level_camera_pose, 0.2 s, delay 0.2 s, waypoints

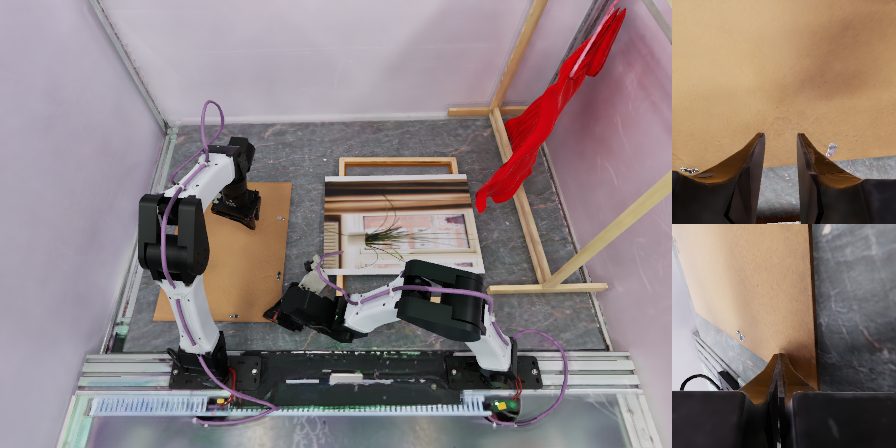R -186 937 299, -68 58 45, 59 80 -13, 0. L -246 901 528, -18 98 2, 24 2 97, 25. Camera 952, -3 87 50, 100 3 0
R453734325432558545559580487000 L438725382482598502524502597025

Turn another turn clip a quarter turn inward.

R455736325435561546563577487000 L423722372485599503563507577026
